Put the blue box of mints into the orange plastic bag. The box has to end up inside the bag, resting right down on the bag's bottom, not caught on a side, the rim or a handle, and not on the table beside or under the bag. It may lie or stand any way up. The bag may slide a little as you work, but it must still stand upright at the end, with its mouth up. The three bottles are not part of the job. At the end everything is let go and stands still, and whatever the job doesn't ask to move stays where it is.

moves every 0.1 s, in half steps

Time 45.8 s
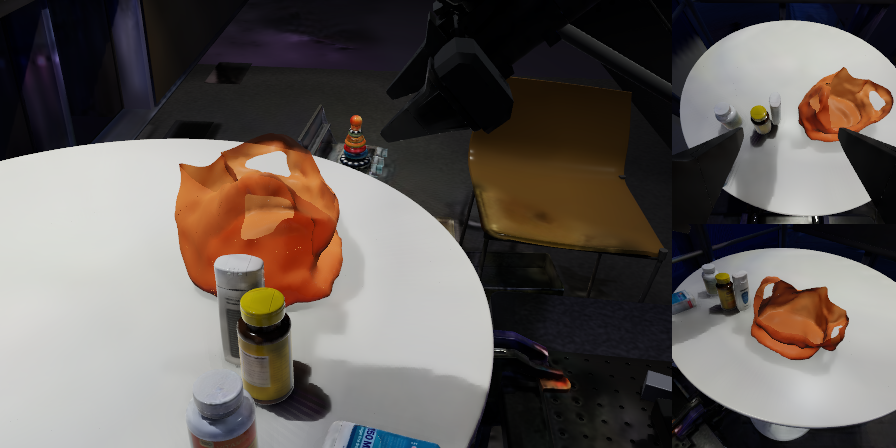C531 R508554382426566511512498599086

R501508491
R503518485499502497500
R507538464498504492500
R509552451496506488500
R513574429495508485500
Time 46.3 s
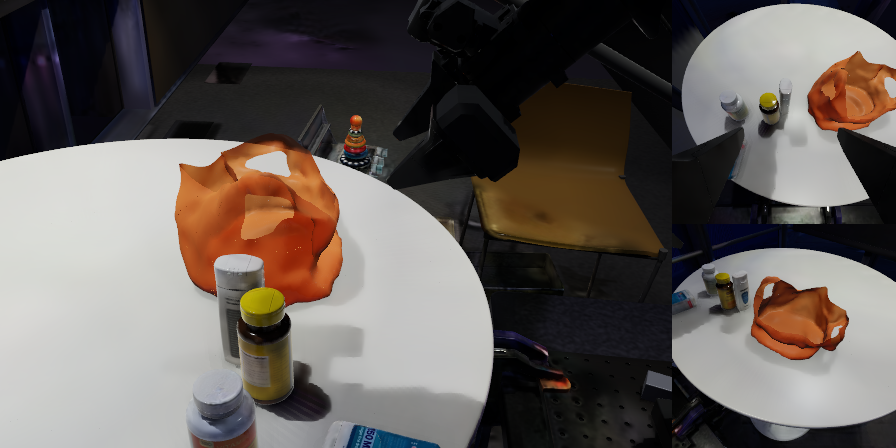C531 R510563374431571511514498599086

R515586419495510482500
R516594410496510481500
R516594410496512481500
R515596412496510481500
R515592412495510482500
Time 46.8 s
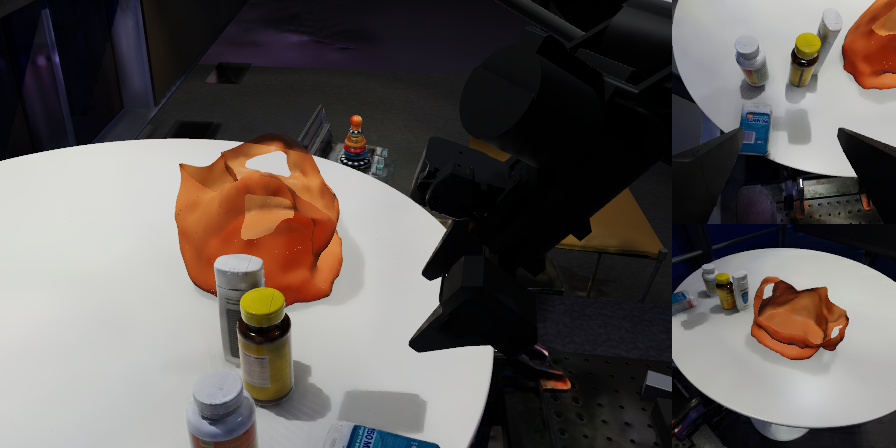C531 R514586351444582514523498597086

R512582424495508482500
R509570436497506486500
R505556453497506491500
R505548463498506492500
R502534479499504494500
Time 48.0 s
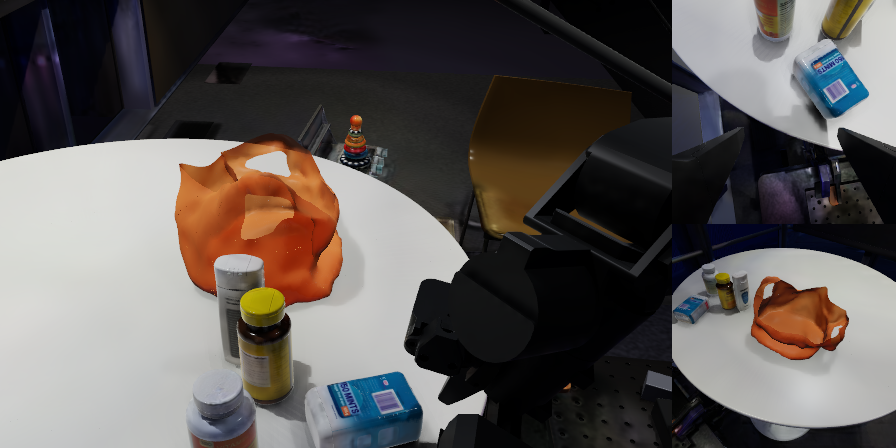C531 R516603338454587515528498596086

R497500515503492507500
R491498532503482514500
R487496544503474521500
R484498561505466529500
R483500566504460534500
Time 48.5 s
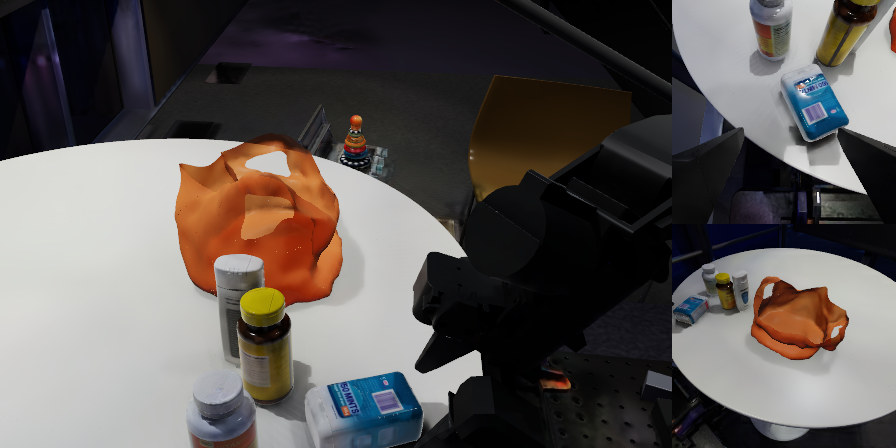C531 R514603346441580508512499599086

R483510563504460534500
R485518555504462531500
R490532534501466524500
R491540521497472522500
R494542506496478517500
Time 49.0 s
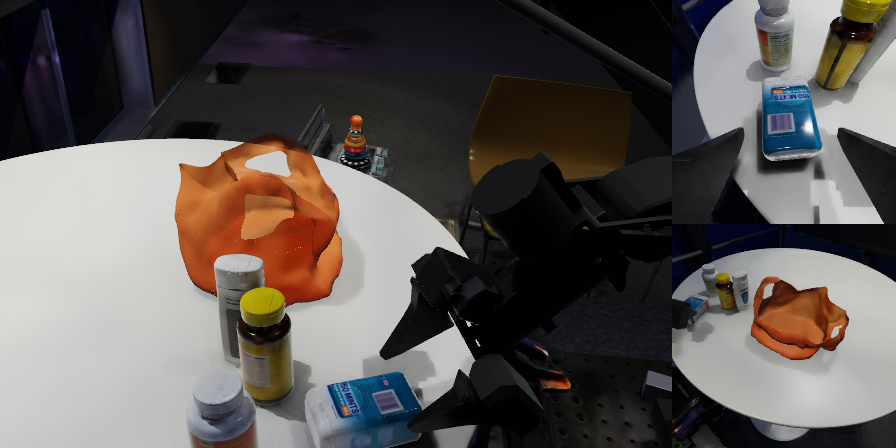C531 R510610358423562484479499598086

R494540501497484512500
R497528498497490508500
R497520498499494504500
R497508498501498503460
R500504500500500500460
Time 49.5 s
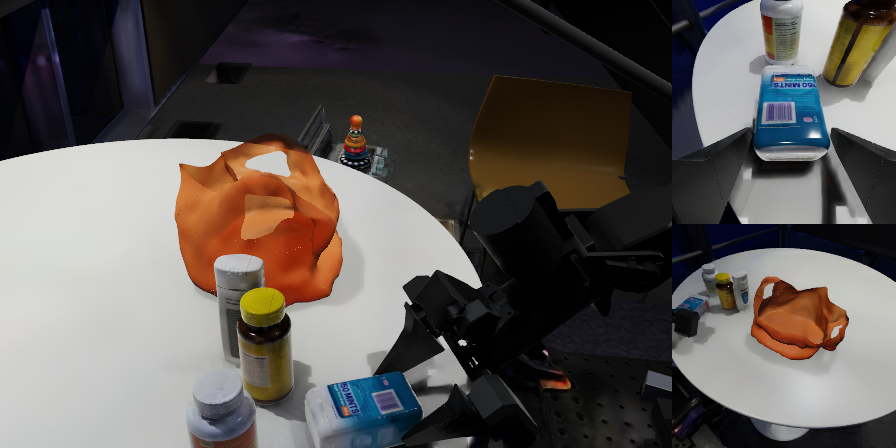C531 R509615358421557479473499596073

R500500500500500500460
R500500500500500500460
R502500501500500500460
R502500501500500500460
R500500500501500498460
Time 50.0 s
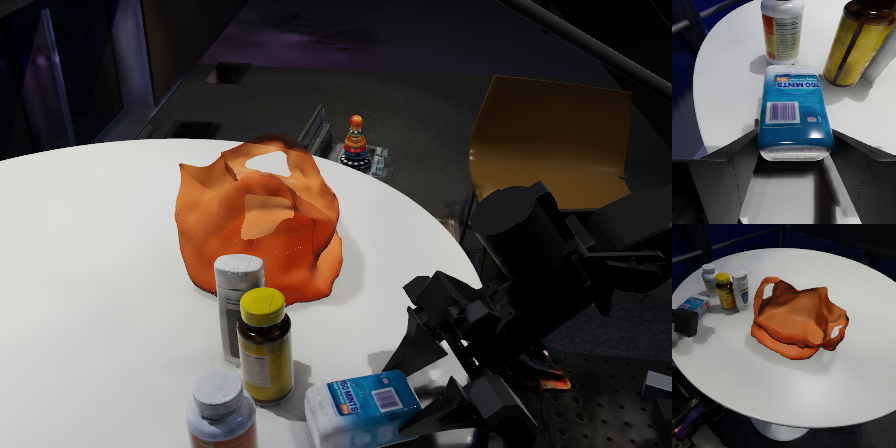C531 R509615358421557478473499596053

hold
hold
hold
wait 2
R502492501
R502482504
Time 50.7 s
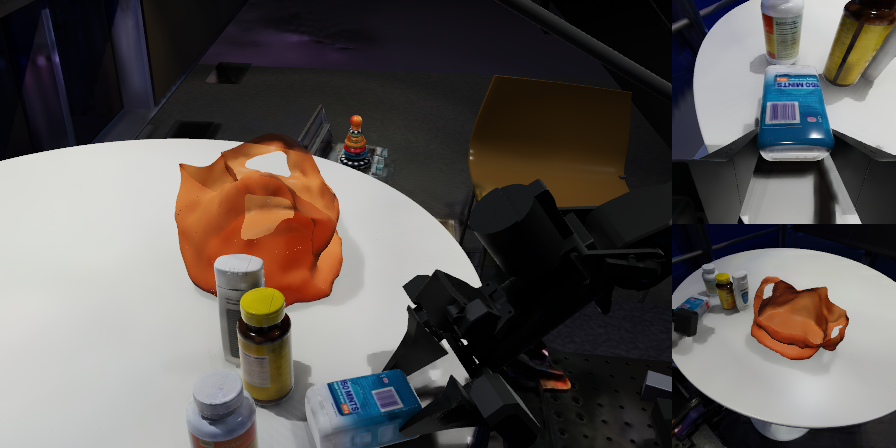C531 R510615358422558479473499596053

R511460517501502498490
R517446528502504497490
R527432554506506494490
R532426571507508493490
R528424588508510491490
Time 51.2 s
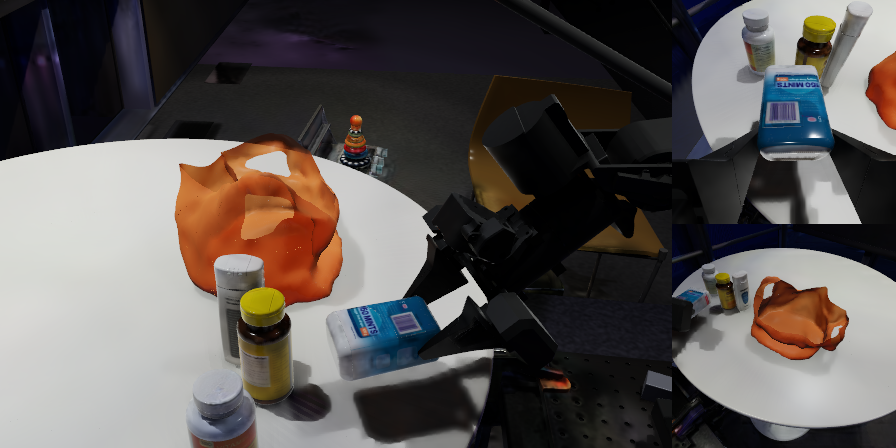C531 R515600370424563485478497598053

R526428596509510489490
R514432603509510489490
R507436605508512488490
R496440608508512488490
R488442609508510488490
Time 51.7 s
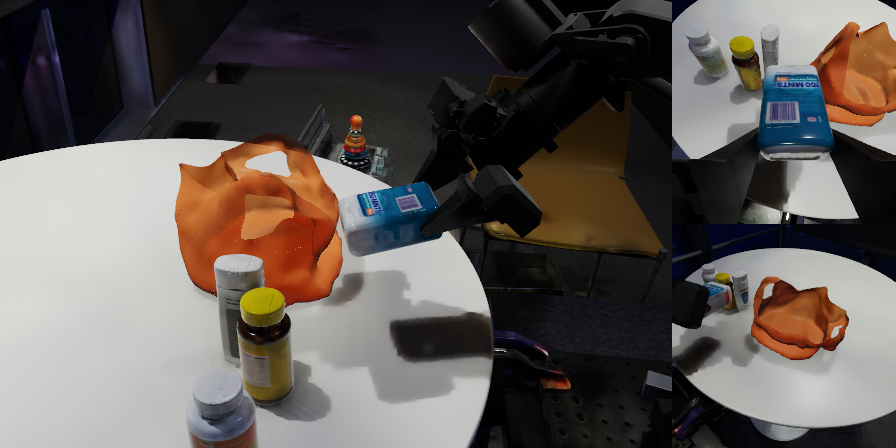C531 R517585393429570495487493599053

R475450608505508489490
R466454609505508489490
R458468597503504488490
R454478585502502489490
R457492562500500493490
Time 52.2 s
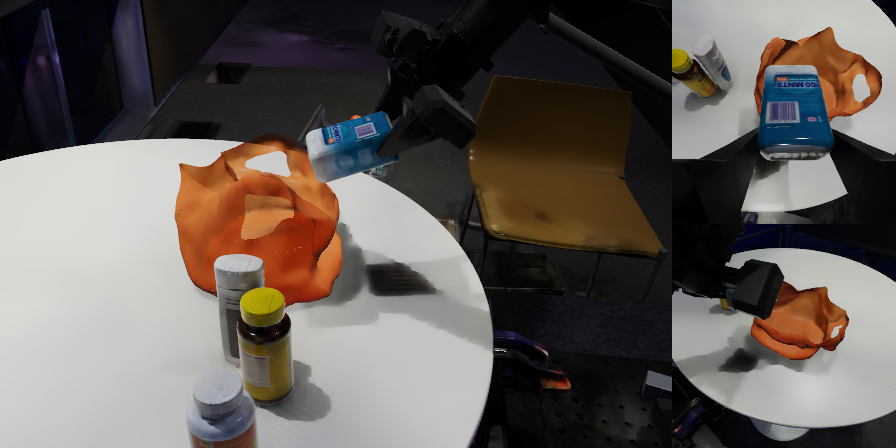C531 R507576420437578500490491599053

R461502548499500494490
R473506530
R482504517499500497490
R493502507
hold
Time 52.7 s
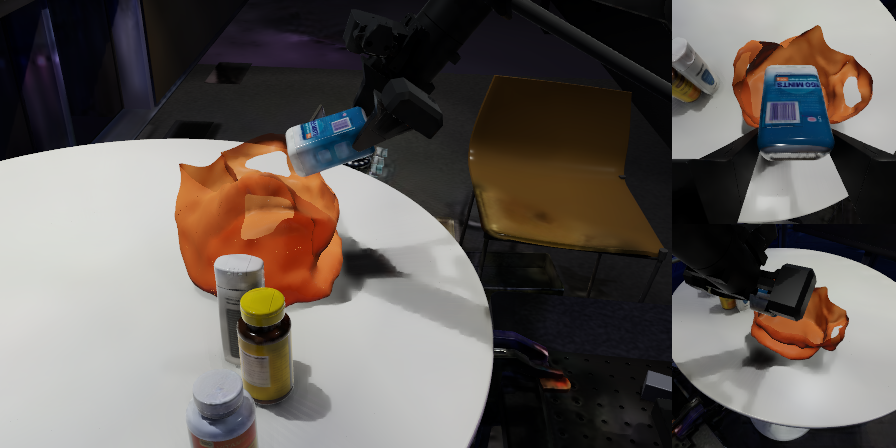C531 R502578426439579500490493599053

hold
hold
R491504503
R483510508499498497490
R463526519498498496490
R448536528498498496490
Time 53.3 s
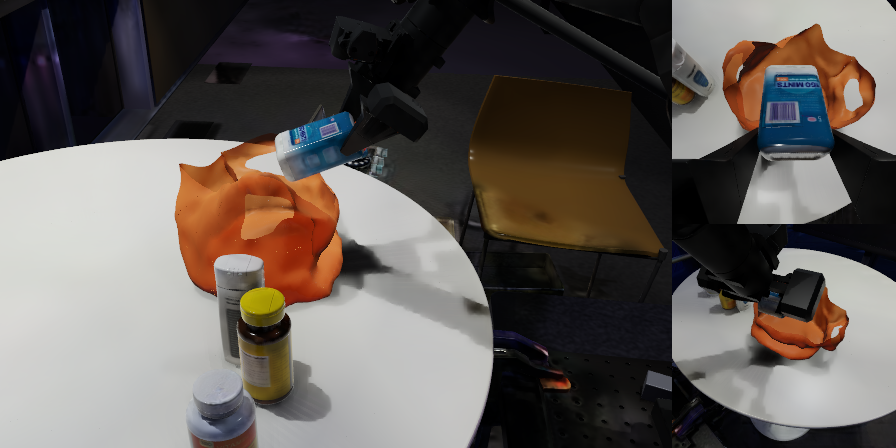C531 R497581428441581498489494599053

R438550533497496493490
R436554535496496492490
R445562526494496494490
R456570519494496494490
R465568510494496494490
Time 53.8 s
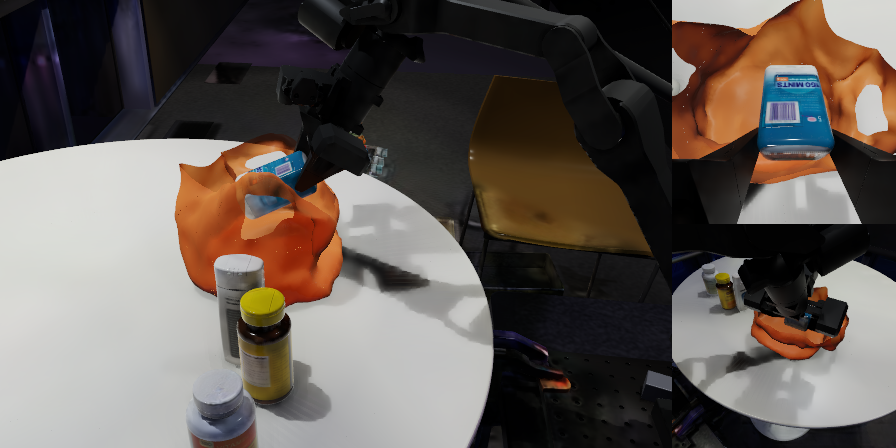C531 R484598435446584493485499599053

R469560504496496495490
R477548499496498495490
R481540500
R487524498
R492514497499500497490
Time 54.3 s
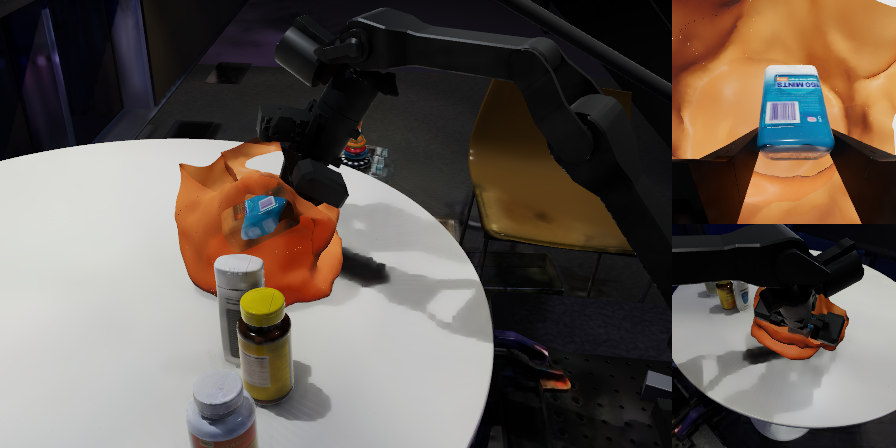C531 R479608435449585490483501599053

R497508498
hold
hold
hold
hold
R500498500500500500521
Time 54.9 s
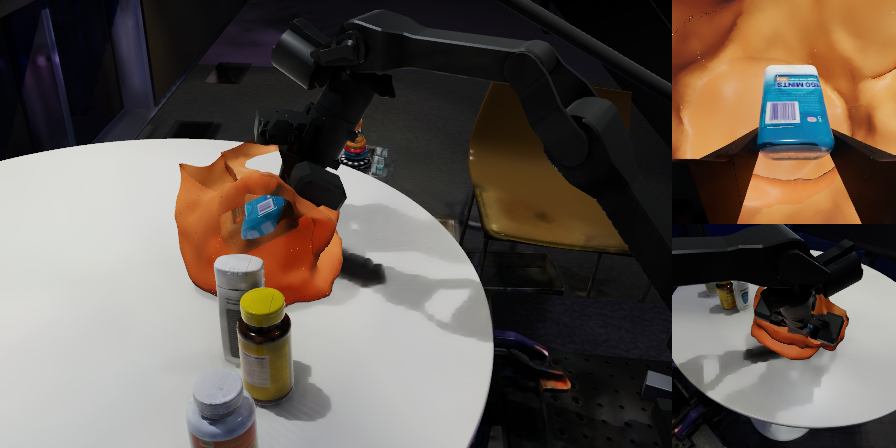C531 R479608434450586490483502599053

R500500500500500500521
R502500501500500500520
hold
hold
hold
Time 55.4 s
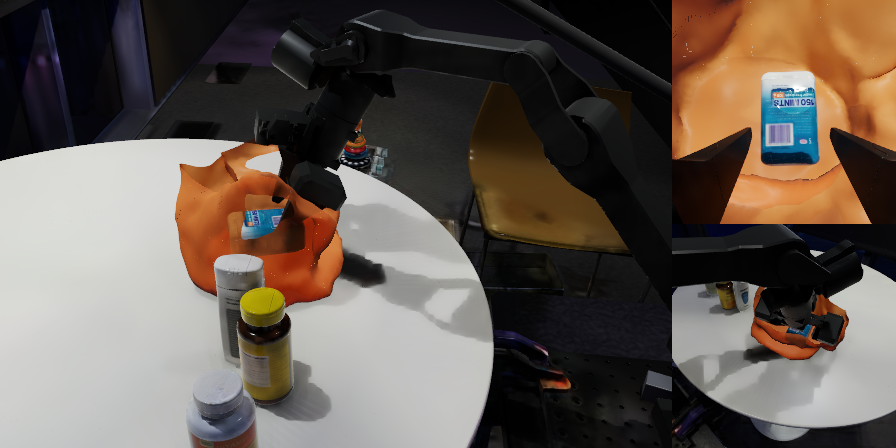C531 R479608434450586490483502599072

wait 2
R503492502
R507484504501500503500
R518466505502502504500
R527454506504502505500
R543436497506504506500
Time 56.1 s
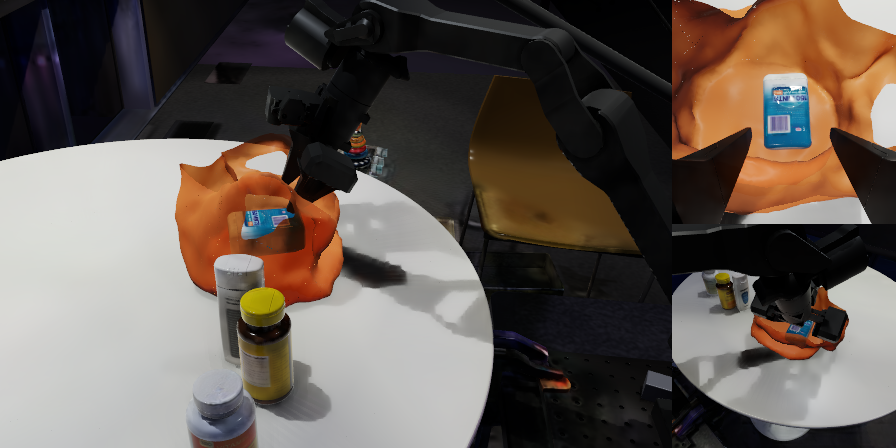C531 R483601435447584492485500599072

R552428486507504507500
R562424471506504509500
R569424464506504509500
R564436465504504508500
R553444470504504508500
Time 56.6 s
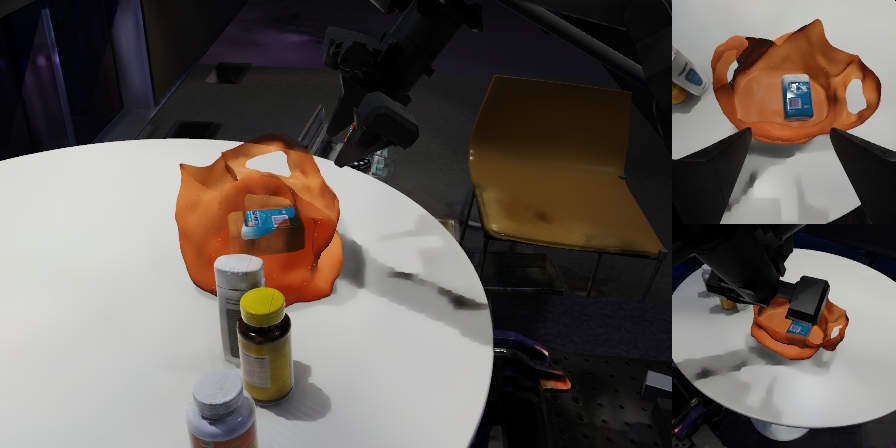C531 R497583429441581498487494599072

R536464478
R523478487
R511492495
R504498501
hold
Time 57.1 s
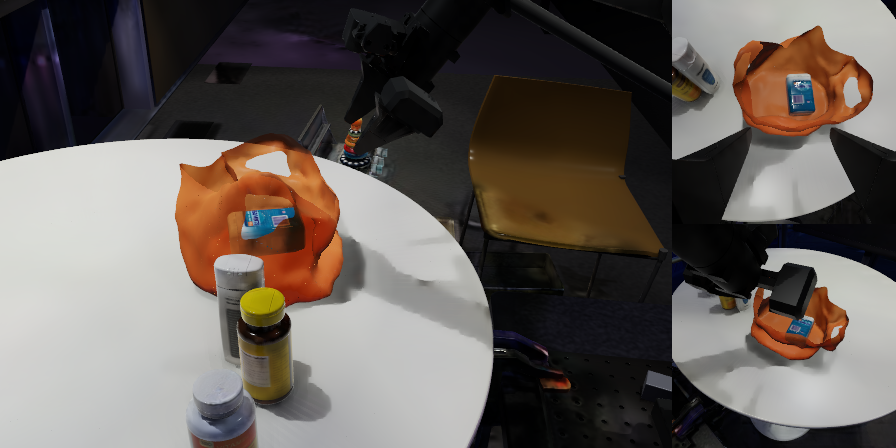C531 R502578426440580499489493599072

hold
hold
hold
hold
hold
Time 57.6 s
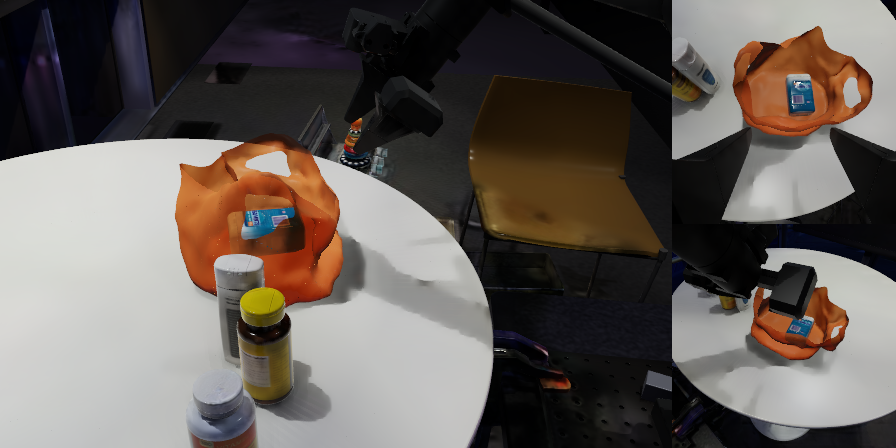C531 R502578426440580499489493599072

hold
hold
hold
hold
hold
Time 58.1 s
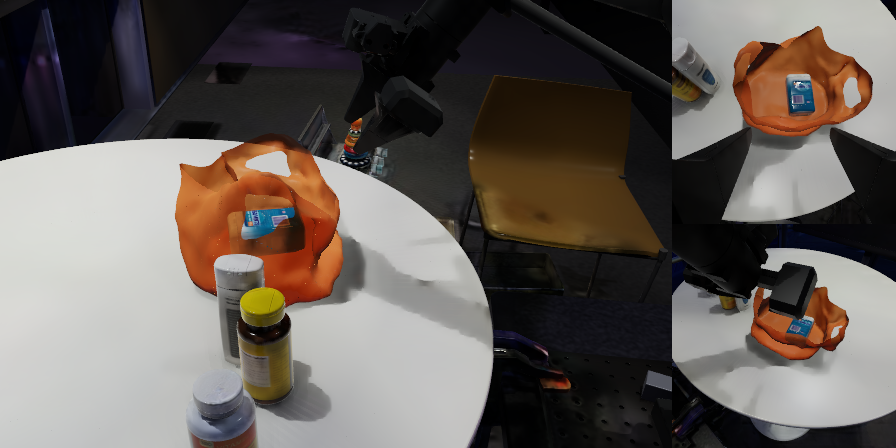C531 R502578426440580499489493599072

done
